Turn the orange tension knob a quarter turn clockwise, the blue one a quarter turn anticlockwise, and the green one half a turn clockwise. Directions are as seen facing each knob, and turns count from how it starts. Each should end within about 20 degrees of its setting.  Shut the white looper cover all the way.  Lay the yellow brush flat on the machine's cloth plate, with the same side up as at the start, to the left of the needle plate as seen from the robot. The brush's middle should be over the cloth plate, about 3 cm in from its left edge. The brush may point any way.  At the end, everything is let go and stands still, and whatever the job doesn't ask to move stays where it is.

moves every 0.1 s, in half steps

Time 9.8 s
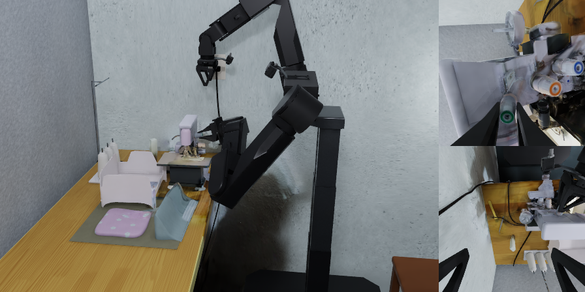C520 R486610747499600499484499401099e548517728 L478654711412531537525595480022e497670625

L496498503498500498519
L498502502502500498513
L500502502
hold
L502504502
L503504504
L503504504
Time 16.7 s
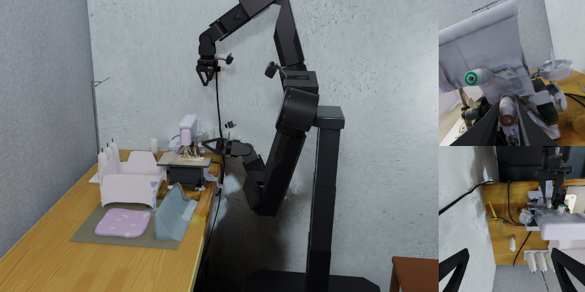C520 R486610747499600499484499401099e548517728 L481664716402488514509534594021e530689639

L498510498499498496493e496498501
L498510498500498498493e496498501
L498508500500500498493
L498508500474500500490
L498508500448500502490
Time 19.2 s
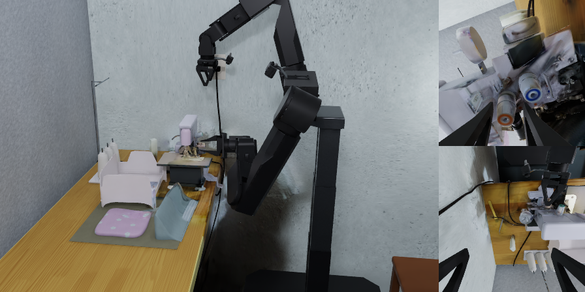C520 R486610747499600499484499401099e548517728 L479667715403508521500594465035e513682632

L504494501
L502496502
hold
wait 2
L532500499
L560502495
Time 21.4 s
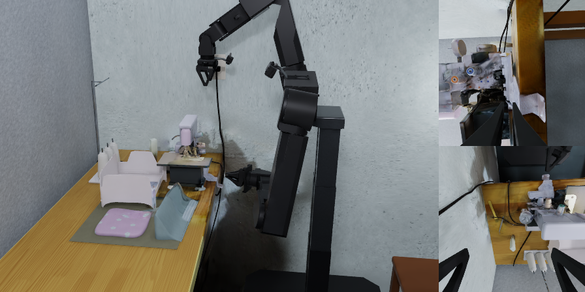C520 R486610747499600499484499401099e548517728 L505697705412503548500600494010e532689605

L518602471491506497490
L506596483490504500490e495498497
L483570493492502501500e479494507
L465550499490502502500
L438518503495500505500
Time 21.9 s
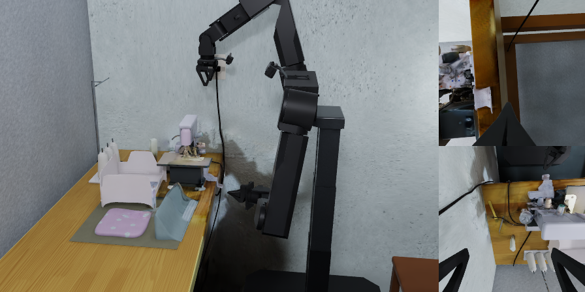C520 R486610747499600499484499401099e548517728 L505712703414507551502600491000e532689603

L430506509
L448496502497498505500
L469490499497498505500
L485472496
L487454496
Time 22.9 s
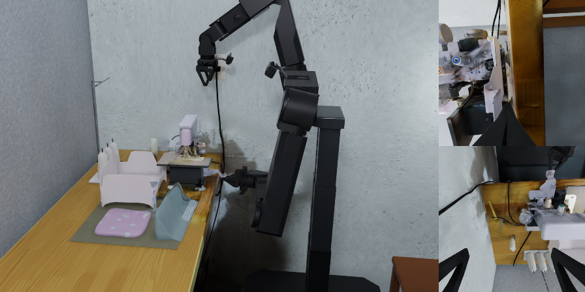C520 R486610747499600499484499401099e548517728 L500695702408506538503600491000e529688606

L487414510510478498500
L467422507512476498500
L457430509512476500500
L444448506506478501500e519512544
L443460509504484501500e522510537
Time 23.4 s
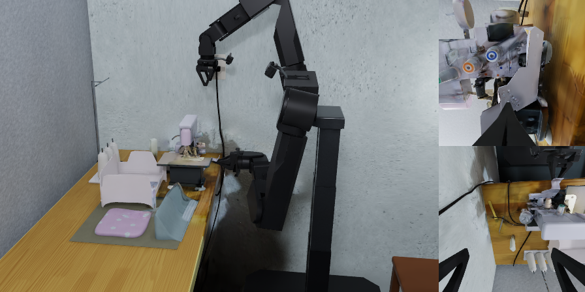C520 R486610747499600499484499401099e548517728 L490678704402505519504600498000e531690617

L455474499504486499500
L468492501500494498500
L466496501e502502510
L466496503e505502509
L469496499
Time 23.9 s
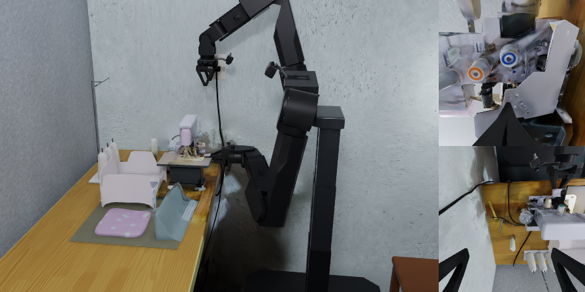C520 R486610747499600499484499401099e548517728 L483674705401505516505600501000e532691621

L482504501
L480506501
L478506503
L476506504e497500507
L472506502e495498507
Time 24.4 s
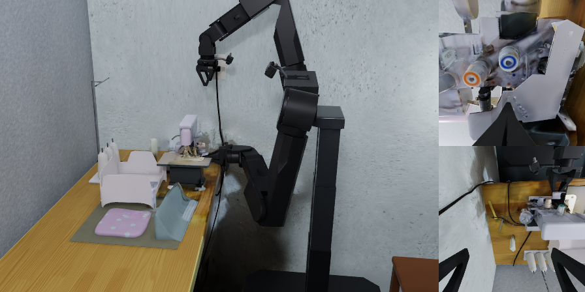C520 R486610747499600499484499401099e548517728 L481675705401506516506600501000e533691621

L476506500
L486508498494496503500
L488506500494498503500
L490506502
L490504502
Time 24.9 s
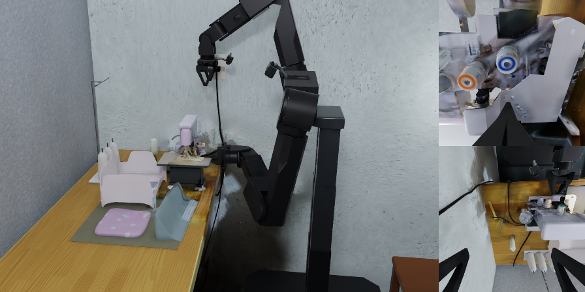C520 R486610747499600499484499401099e548517728 L479675705401506515506600501000e533691622

L490504502
L490502502
L492504501
L492502499
L492502499
L492502499
L492502499
L492502499
L490504500
L536500495498506498500
L579498488497514496500
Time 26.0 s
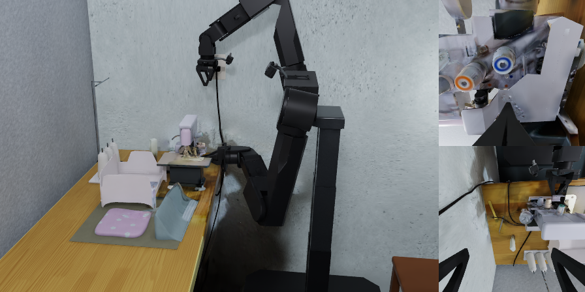C520 R486610747499600499484499401099e548517728 L482675706402506517506600498000e533691620

L603492474501524496500
L605494462503526491500
L569494433503526491500
L544492416506530489500
L520494390504528489500
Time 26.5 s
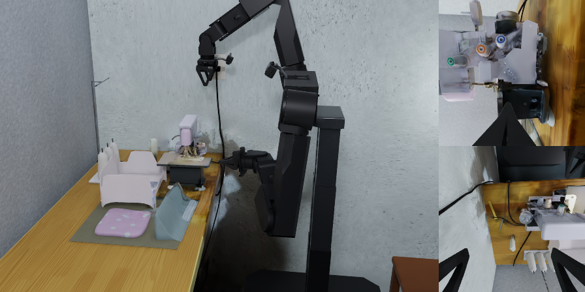C520 R486610747499600499484499401099e548517728 L498676693409513540513599496000e537687598

L513494383506528487500e475420324
L504490378506528489500e473394322
L500490383501530494500
L499490385500530490500
L499490385502528490500
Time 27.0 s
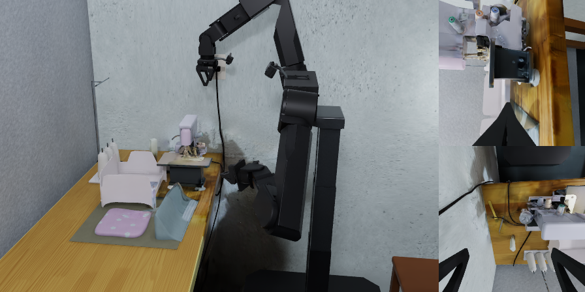C520 R486610747499600499484499401099e548517728 L499677666427521565525597496000e534661558

L498492381501526492500
L501502385498528488500
L503514427493514493500e501396451
L499520464490500500500
L511504506
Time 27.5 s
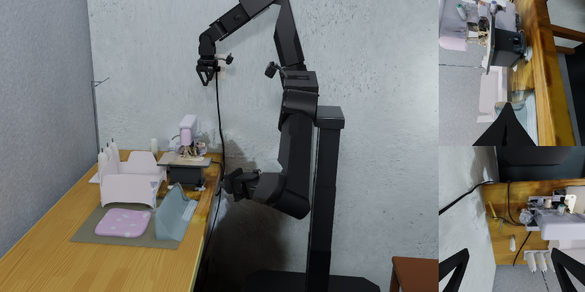C520 R486610747499600499484499401099e548517728 L498677648437525574529596492000e534634541

L505496505
L505498503
L505498503
L505498503
L502498502
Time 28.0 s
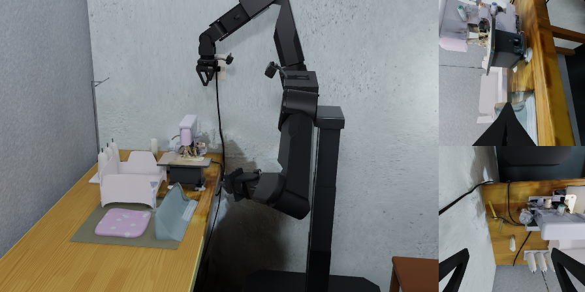C520 R486610747499600499484499401099e548517728 L498677648438525574529595492000e534634542

L502496502
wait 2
R500500500500500500460
R500500500500500500460
R500500500500500500464
R500500500500500500484
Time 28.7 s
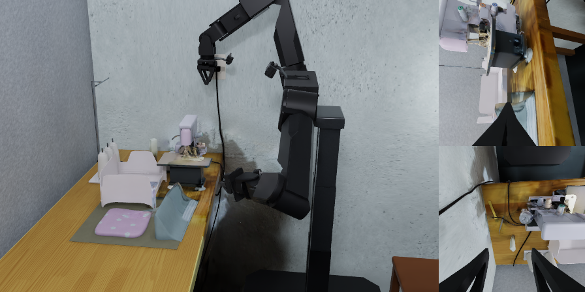C520 R486610747499600499484499401049e548517728 L498677648438525574529596492000e534634542

hold
hold
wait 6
R496506503e492502499
R483526511e468512501
R467558521e432526504
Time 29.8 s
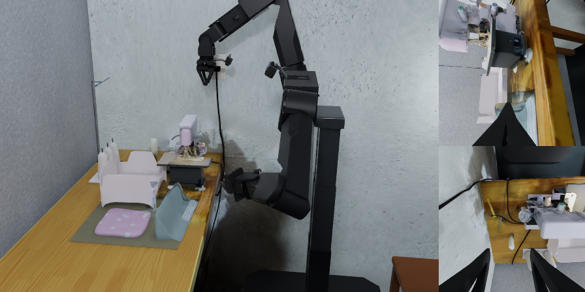C520 R484613747498600498485498401048e544519728 L498677648438525574529596492000e534634542

R455592535501504496500e393544504
R448614544503504495500e373564503
R447630551503502495500e365582500
R454646554505502495500e360600499
R464658556508502497500e364618498
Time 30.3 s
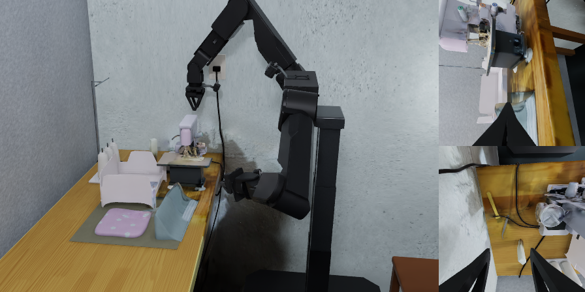C520 R472644757498600499484499401048e515537730 L498677648438525574529596492000e534634542

R476662552508500497500e376630497
R489658550507498495500e392638496
R498650543506494497500e410638493
R505634536506494497500e430628492
R511610531506494497500e450612491
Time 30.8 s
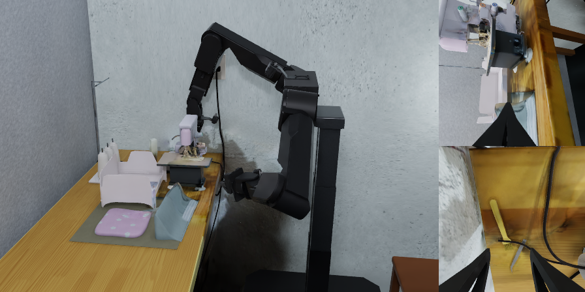C520 R472682767500600502487501401048e492567730 L498677648438525574529596492000e534634542

R507582521504494499500e466586491
R502548514506496499500e480552491
R495518507e493522493
R490502502
R492500501
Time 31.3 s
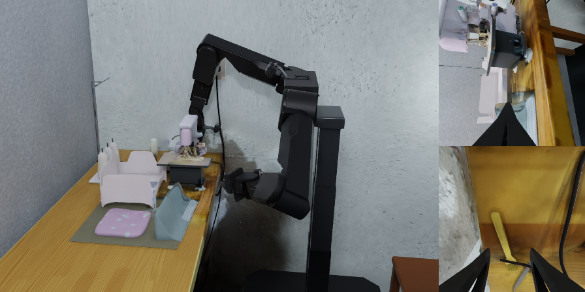C520 R474690769500600503489503401048e488577730 L498677648438525574529596492000e534634542

R492500501
R492500501
R494502503
hold
R502504502
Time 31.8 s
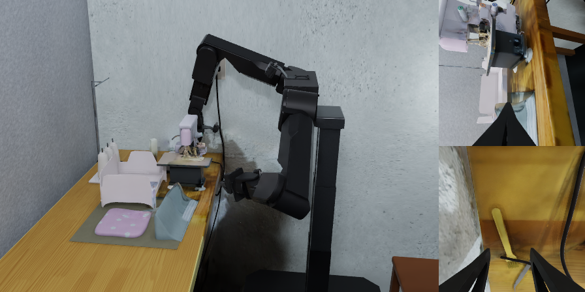C520 R473690769500600504490504401048e488578729 L498677648438525574529596492000e534634542

hold
hold
hold
R502514500e496512501
R508540497e490534502
R514548496e488542502
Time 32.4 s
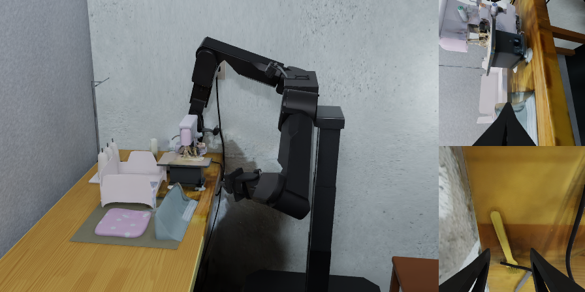C520 R473695769499600504489504401048e487581729 L498677648438525574529596492000e534634542

R514530496e494526501
R500506498
R492494499
R494494499
R496494499
R496494499
R496496499
hold
R499508496
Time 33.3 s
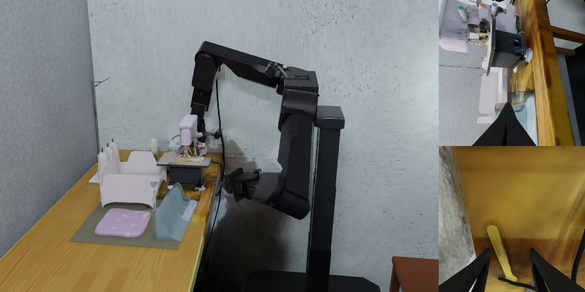C520 R475697769500600504490504401048e486584729 L498677648438525574529596492000e534634542

R501516496498500500500
R501512496e504496526
R506512497e504496526
R505508493494502499500
R504502499
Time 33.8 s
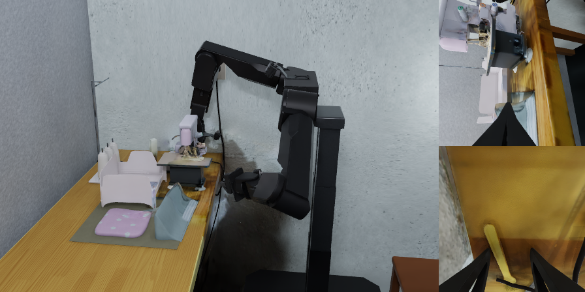C520 R474699768500600505490505401048e487584731 L498677648438525574529596492000e534634542

R504504499
R502504500
R504502499
R504502499
R504502499
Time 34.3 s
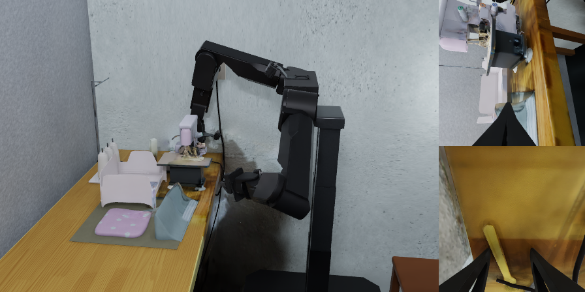C520 R474699768500600504489504401048e487584732 L498677648438525574529596492000e534634542

R504502499
R504502499
hold
hold
R504502499
R502500500500500498487
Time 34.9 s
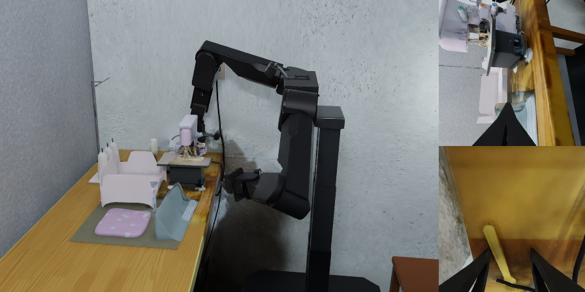C520 R474699768500600503489503401045e487583732 L498677648438525574529596492000e534634542

R500500498500500498487
R498498502500500500460e505488521
R499498508502502502466e505488521
R502498516502506502480
R506496523506506501490
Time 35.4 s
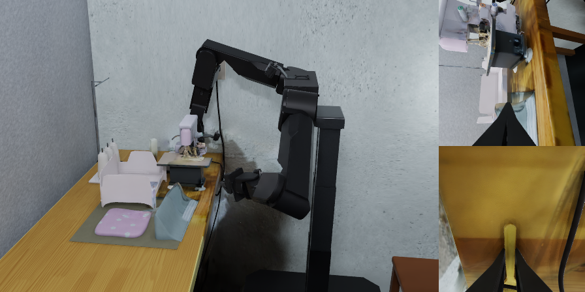C520 R473699765500600501491501400011e487582734 L498677648438525574529596492000e534634542

R505496521506504499490
R506496515504502499490
R527494504
R547490493
R572494479501504494490e513466518
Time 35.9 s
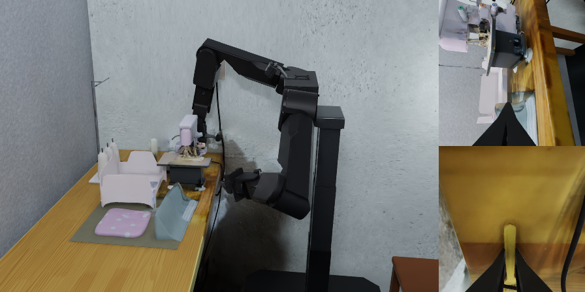C520 R477699766498600504490504401011e488580734 L498677648438525574529596492000e534634542

R586498467501502492490e514466526
R567460462493504495490
R551422478497500492490
R519434495e532428513
R505468503e519464517
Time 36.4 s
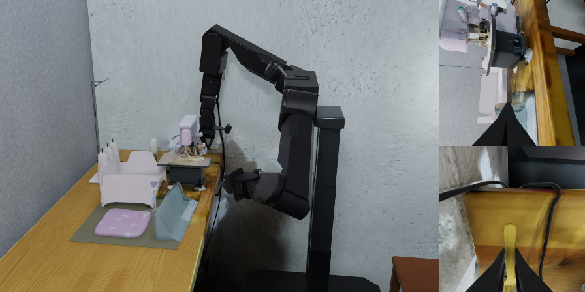C520 R485688762499600505490505401011e493567737 L498677648438525574529596492000e534634542

R511498494
R515502494
R514502496
R514502496
R510502497
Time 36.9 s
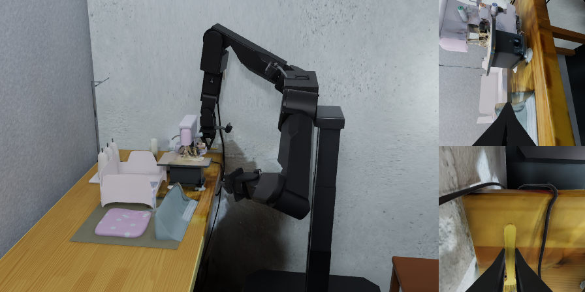C520 R486688762500600504489504401011e494566739 L498677648438525574529596492000e534634542

R506502499
hold
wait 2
R509498495e502496498
R529488479500494500490e506484489
R555474459498488500490e512468474
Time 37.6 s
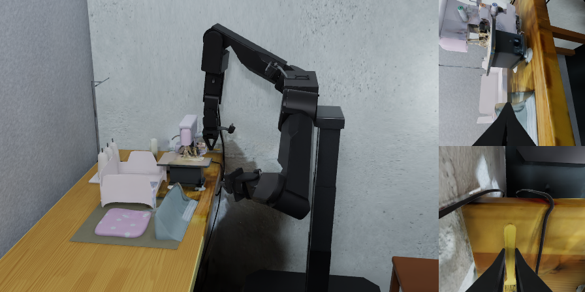C520 R491688759500600503491503400011e494565738 L498677648438525574529596492000e534634542

R578458440498482498490e518452459
R587440436500478500490e527438451
R596436437498480500490e531438451
R598442437495482497490e528448455
R584450451497486496490e525458462
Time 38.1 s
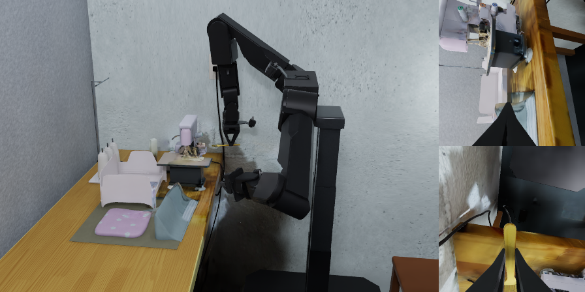C520 R513677745500600501507501400011e499555729 L498677648438525574529596492000e534634542

R552464470498490500490e518470475
R520480485e512482486
R500490498
R490492502
R490492502
R488492502
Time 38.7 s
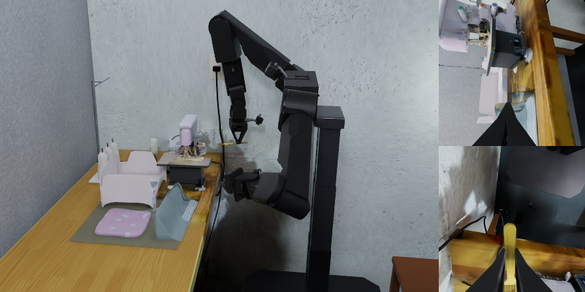C520 R518674742502600499510499400011e500553727 L498677648438525574529596492000e534634542

R488492500
R490494502
R494498501
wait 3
R494496471500498500490
R489492441500494500490
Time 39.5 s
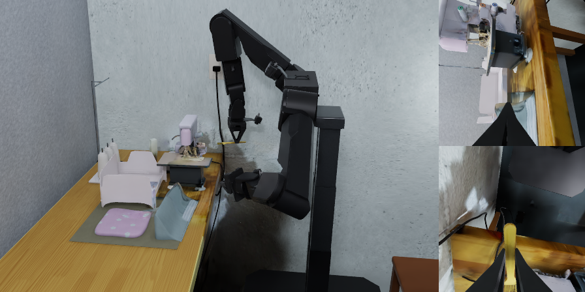C520 R516673740500600501512501401011e501551726 L498677648438525574529596492000e534634542

R490488421498490500490e522470501
R498486417496492499490e520474513
R499488415494494499490
R498488421494496499490
R498488423496494499490e507494517
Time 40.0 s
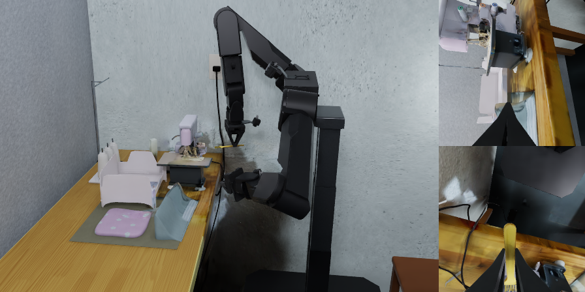C520 R514670722500600502518502402011e505545724 L498677648438525574529596492000e534634542

R494488420496492499490e501498520
R493492414494492499490
R484494420494496501490
R483498418494496499490e477528524
R488500419493496497490e469538525
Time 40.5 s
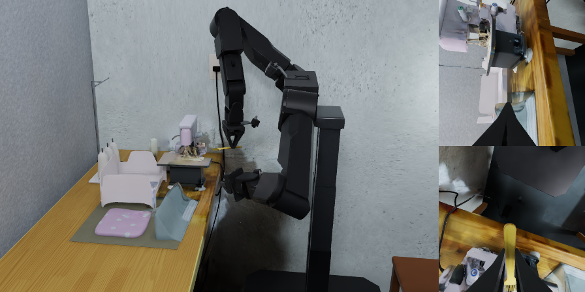C520 R511666704498600503526504404011e505546726 L498677648438525574529596492000e534634542

R478500418491502497490
R464500425494508499490
R465502441496508499490e467546523
R463508443493514495490e467550519
R448510451493522497490
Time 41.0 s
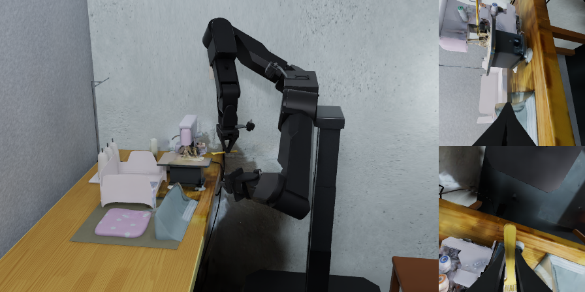C520 R504665690499600502522502402011e499554729 L498677648438525574529596492000e534634542

R450508463494520501490
R447510474498524498490e473548524
R446516476497528494490e469558525
R447518470491528495490
R446510488496526499490
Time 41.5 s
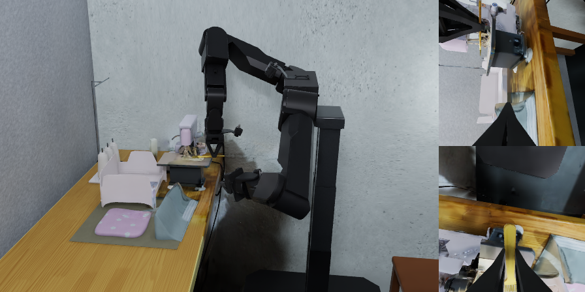C520 R491667684499600501505501400011e495562731 L498677648438525574529596492000e534634542

R452510491498524498490e483538521
R458514492498522498490e481544521
R474518486493520493490
R473510498495516497490
R480506499498512498490
